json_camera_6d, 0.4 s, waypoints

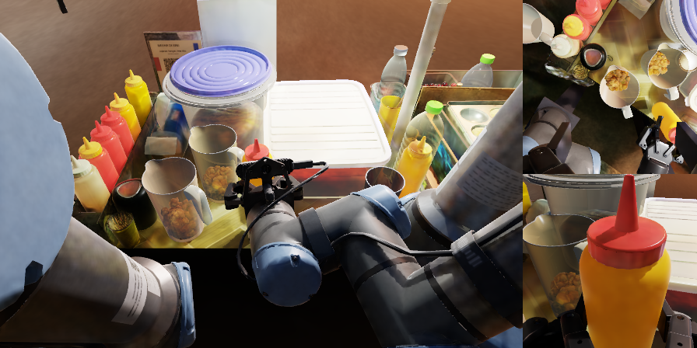R -6 8 664, -12 -36 92, 99 -13 8, 57. L -233 -242 473, 4 72 69, 83 -41 38, 87. Camera 628, -3 -72 -69
{"right": {"position": [-0.006, 0.008, 0.664], "rotation": [-0.088, -0.923, -0.375, 0.989, -0.126, 0.077], "gripper": 0.057}, "left": {"position": [-0.233, -0.242, 0.473], "rotation": [-0.554, -0.563, 0.613, 0.832, -0.408, 0.376], "gripper": 0.087}}

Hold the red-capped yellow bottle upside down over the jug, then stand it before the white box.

{"right": {"position": [0.000, 0.023, 0.684], "rotation": [-0.133, -0.914, -0.384, 0.982, -0.173, 0.073], "gripper": 0.017}, "left": {"position": [-0.234, -0.243, 0.474], "rotation": [-0.554, -0.562, 0.614, 0.831, -0.408, 0.377], "gripper": 0.087}}
